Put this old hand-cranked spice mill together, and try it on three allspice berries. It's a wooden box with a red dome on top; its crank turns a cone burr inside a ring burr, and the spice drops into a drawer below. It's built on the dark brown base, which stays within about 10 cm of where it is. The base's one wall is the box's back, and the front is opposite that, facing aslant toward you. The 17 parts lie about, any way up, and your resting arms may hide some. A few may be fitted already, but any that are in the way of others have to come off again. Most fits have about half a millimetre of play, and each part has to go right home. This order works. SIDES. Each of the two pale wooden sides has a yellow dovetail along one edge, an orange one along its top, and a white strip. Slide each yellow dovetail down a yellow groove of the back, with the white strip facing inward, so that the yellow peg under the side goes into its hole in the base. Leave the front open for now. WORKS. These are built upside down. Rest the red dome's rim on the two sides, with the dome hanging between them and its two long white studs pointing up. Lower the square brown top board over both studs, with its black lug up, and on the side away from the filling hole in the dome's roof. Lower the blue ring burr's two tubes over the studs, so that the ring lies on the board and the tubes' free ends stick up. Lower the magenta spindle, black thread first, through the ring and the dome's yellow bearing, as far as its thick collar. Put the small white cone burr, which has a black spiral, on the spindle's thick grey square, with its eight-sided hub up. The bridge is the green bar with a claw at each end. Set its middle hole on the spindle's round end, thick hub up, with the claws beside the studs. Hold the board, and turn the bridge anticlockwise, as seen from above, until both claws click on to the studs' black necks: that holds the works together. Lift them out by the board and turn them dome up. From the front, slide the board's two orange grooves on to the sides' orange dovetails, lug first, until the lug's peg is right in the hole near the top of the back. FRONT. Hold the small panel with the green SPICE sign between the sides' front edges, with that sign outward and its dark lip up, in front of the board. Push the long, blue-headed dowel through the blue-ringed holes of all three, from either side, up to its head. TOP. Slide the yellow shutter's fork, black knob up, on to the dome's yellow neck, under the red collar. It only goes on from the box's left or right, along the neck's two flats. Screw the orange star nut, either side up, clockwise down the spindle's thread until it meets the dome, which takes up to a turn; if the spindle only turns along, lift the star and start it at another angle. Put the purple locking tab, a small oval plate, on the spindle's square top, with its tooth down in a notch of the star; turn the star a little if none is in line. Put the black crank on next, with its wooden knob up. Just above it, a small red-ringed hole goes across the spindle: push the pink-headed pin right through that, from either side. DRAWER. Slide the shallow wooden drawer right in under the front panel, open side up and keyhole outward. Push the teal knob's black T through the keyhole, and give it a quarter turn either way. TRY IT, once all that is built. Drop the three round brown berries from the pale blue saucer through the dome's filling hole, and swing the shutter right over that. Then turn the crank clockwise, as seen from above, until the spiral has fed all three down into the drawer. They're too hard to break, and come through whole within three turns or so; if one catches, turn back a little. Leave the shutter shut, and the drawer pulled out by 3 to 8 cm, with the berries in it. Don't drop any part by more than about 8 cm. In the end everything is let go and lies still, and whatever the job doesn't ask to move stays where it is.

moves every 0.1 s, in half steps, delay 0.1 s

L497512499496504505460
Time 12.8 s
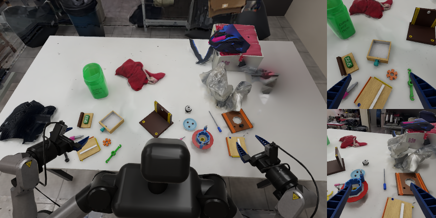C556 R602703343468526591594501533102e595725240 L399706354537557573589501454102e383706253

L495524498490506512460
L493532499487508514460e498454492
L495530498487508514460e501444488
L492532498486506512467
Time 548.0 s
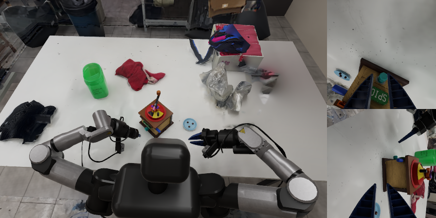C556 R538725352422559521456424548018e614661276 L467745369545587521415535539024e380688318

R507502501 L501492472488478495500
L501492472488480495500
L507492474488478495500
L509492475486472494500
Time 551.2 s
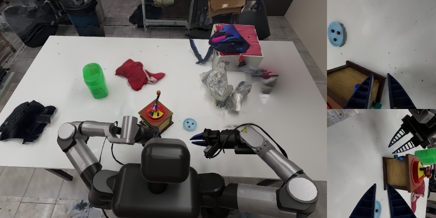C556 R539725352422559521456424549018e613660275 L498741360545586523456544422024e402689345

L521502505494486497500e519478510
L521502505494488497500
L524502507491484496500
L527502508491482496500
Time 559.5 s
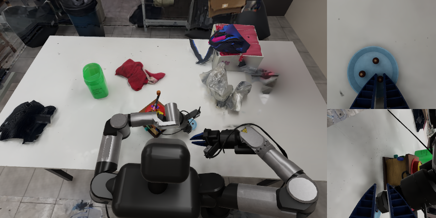C556 R539725352422559521456424549018e613660275 L545759391544586525550500413011e451696357

hold
hold
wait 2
L495476498
L492450493
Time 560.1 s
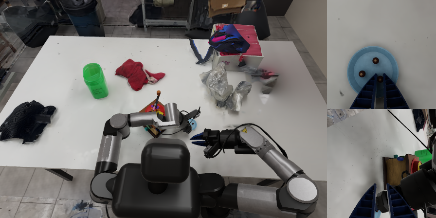C556 R539725352422559521456424549018e613660275 L544759391544586525550500413011e450695357

L477432483503500496490
L462426470503502494490
L463450477504502495490
L476468485
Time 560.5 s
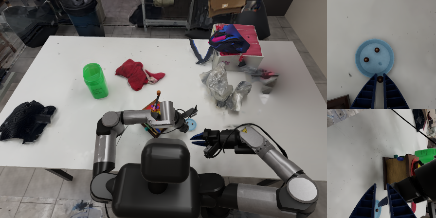C556 R539725352422559521456424549018e613660275 L538748387545586526550500413011e443690358

L482480487503500496490
L479478491e470500500
L479480491
L481478490501502497490
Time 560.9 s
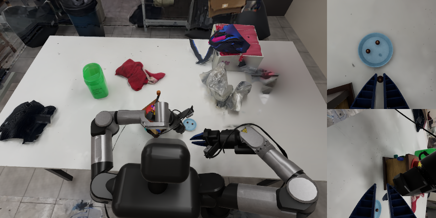C556 R539725352422559521456424549018e613660275 L533745384546585527550501413011e437689357

L481478490502502495490
L487484493
L461468487502500495490
L431448477503500494490
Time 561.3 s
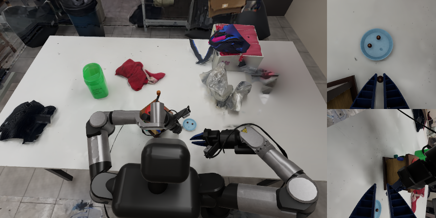C556 R539725352422559521456424549018e613660275 L528742382548584527549500413011e430688356

L415438484505500493490
L414440487505500493490
L413438494506500490490
L415438498506502490490
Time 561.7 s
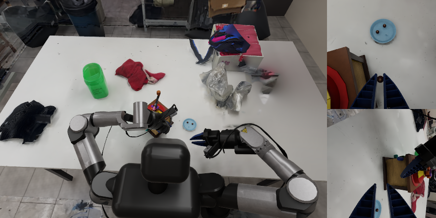C556 R539725352422559521456424549018e613660275 L510731378551581529549500413011e412683349

L413438503506500490490
L413438507506500490490
L440454511505500493490e449504455
L468472512503498494490e475510479
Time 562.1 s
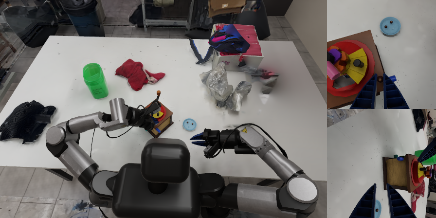C556 R539725352422559521456424549018e613660275 L494721378556577531548500412011e395680338

L481480510
L478478514
L478478514504500495490
L477478512504500495490
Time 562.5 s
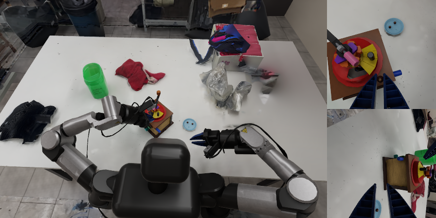C556 R539725352422559521456424549018e613660275 L488717381557575532549500413011e391681333

L481480510
L486482516502500495490
L489488522503500494490
L492490523503498494490
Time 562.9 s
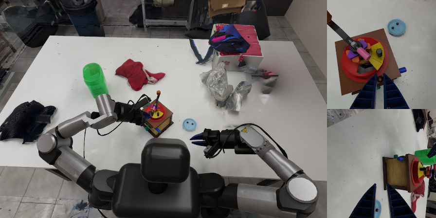C556 R539725352422559521456424549018e613660275 L484715383559574533548500412011e389681330

L494490519
L494490519
L496490518503502496490
L498492513
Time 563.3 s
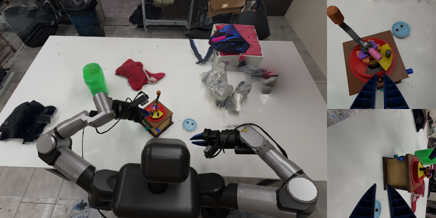C556 R539725352422559521456424549018e613660275 L482714387560572534549500413011e388682330

L500492509
L504496507
L506500506
L506502508
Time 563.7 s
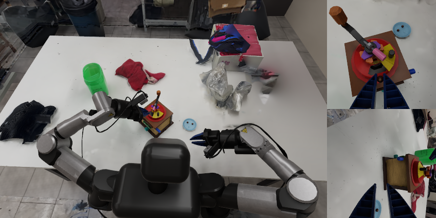C556 R539725352422559521456424549018e613660275 L482714389561572534549500413011e388682330

L506502508
L506502508
L506500508503500496490
L506500506
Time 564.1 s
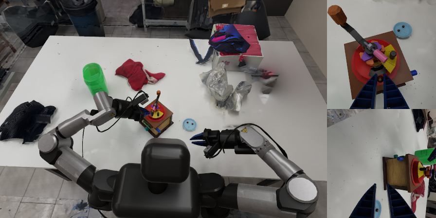C556 R539725352422559521456424549018e613660275 L483716390561571534549500413011e388683331

L505502504
L506502506
L507502505
L506502506
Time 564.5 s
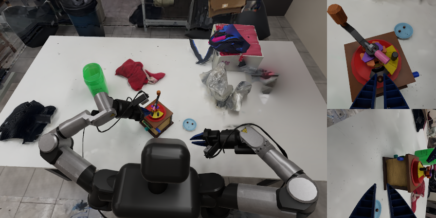C556 R539725352422559521456424549018e613660275 L483717391562571534549500413011e388684331

L506502508
L506502508
L505498504
L502496504
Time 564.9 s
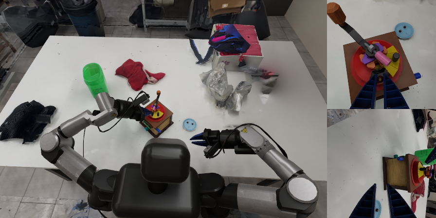C556 R539725352422559521456424549018e613660275 L484719391562571534549500413011e389685332

L502494504
L502494504
L502494504
L504494503
L503494501
L501496502
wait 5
L503502501
L503506501
L504510503
L504512503
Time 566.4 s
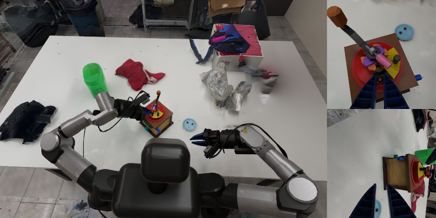C556 R539725352422559521456424549018e613660275 L484718392562570535548500412011e389685332

L502510499
L500508500
L501510502
L503514501
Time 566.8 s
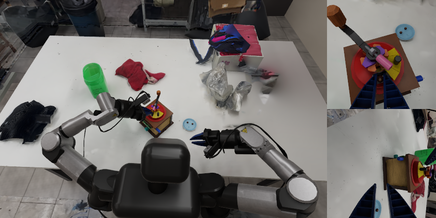C556 R539725352422559521456424549018e613660275 L485719393562570535548500412011e390686333

L503514501
L500510500
L500506500
L500504500
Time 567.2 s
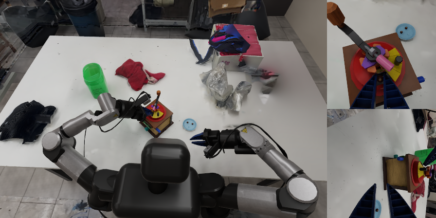C556 R539725352422559521456424549018e613660275 L485721393562570535548500413011e390686333

L499504498
L499506498
L499504498
L500504500
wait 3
L500500500500500500514
L500500500500500500509
L500500500500500500506
hold
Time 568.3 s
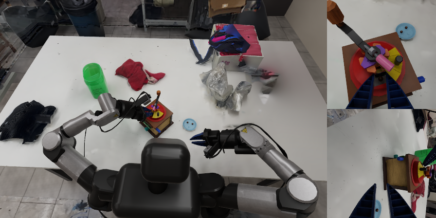C556 R539725352422559521456424549018e613660275 L485721393562570535548500413019e390686333

hold
hold
hold
hold
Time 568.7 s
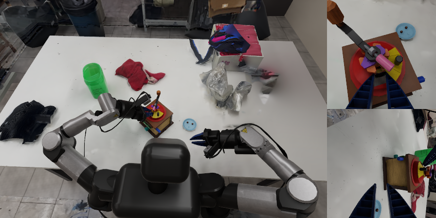C556 R539725352422559521456424549018e613660275 L485721393562570535549500413019e390686333

hold
hold
hold
hold
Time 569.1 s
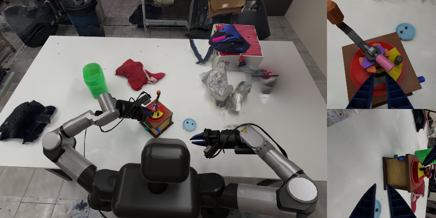C556 R539725352422559521456424549018e613660275 L485721393562570535549500413019e390686333

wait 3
L488474490
L475446484
L481424469501496502500
L493422456498492505500
L510450463498496505506
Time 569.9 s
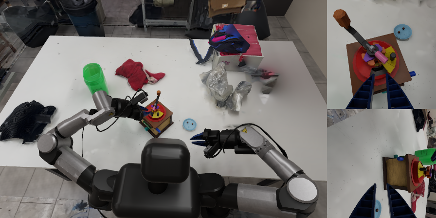C556 R539725352422559521456424549018e613660275 L482711388560572534551499414019e389682331

L521478480499498503506
L525496482497496504500
L525496482498496505500
L526494481498498505500
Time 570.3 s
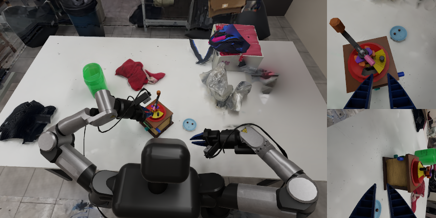C556 R539725352422559521456424549018e613660275 L486707383557574535554498416024e392678333

L526496484498498505500
L527502490499498503500
L527508495499498503500
L526512498497498504500
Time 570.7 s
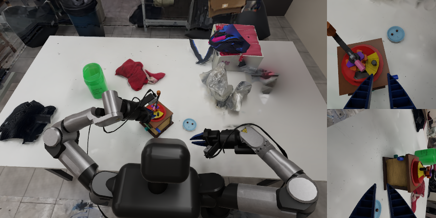C556 R539725352422559521456424549018e613660275 L491707381554576536556498417024e396676337

L526512498497498504500
L525512500e522484511
L527512499499498503500e521480509
L525512500499496503500
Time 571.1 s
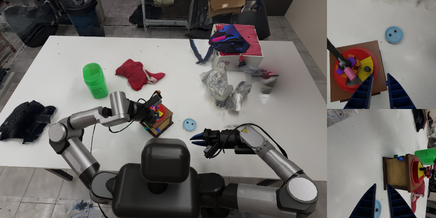C556 R539725352422559521456424549018e613660275 L496710381552578535558498418024e401675341

L522508499
L521510500499498503500
L524512503
L524516503499498503500
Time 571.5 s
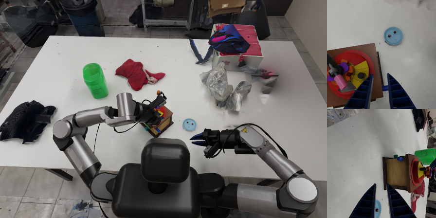C556 R539725352422559521456424549018e613660275 L501712381550579536559498419024e405674343

L524516503499496503500e524486510
L524514503e524484507
L522512504499498503500
L522514504
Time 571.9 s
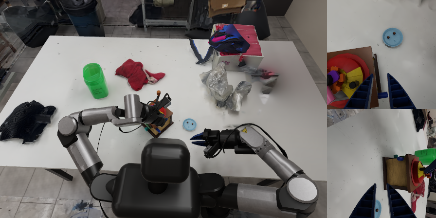C556 R539725352422559521456424549018e613660275 L506715381549580536561499420024e409673345

L522514504499498503500
L521514505
L522514507499498503500
L522516507498496501500
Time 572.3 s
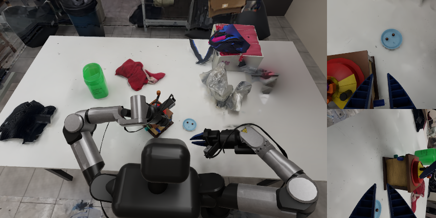C556 R539725352422559521456424549018e613660275 L511719382547581536562499421024e415673348

L523516506498496501500e526490507
L523518506e525488505
L523516506499498503500
L522516507
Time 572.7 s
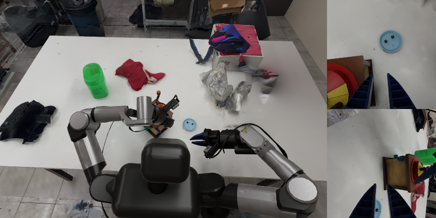C556 R539725352422559521456424549018e613660275 L515722383545582536564498423024e420672350

L519514506499498503500
L517516507
L520516508499498503500
L521518509
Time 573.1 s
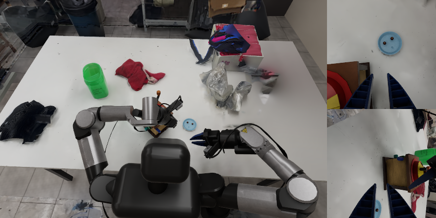C556 R539725352422559521456424549018e613660275 L519725384544582536564499423024e425672352

L521518509498498501500
L521518509498496501500
L521518509
L521520509499498503500
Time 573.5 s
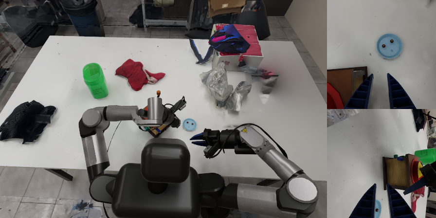C556 R539725352422559521456424549018e613660275 L524729386542583536566499425024e430674354

L518516509
L516516509
L517518511500498500500
L518520513499496503500
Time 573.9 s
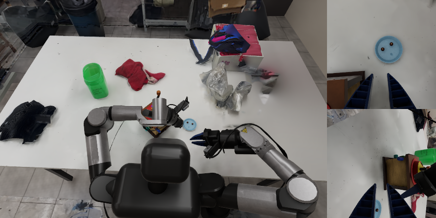C556 R539725352422559521456424549018e613660275 L528733387541584536567499425024e435676355

L517522511
L517520511
L517520511498498501500
L517520511
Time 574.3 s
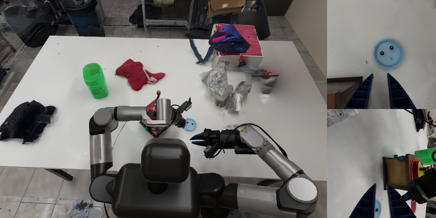C556 R539725352422559521456424549018e613660275 L531737389539585536568500427024e440678356

L516518512
L513518511499498503500
L512516510
L512514510
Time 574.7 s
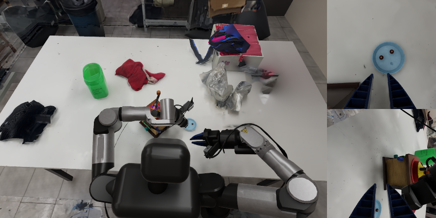C556 R539725352422559521456424549018e613660275 L534741391538585536569499427024e444679356

L508512511
L507512510
L506512508500498500500
L507510505
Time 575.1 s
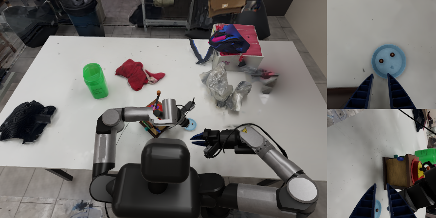C556 R539725352422559521456424549018e613660275 L536744393537586536569500428024e447681356

L507508505
L506508506
L504508507
L503508505498498501500
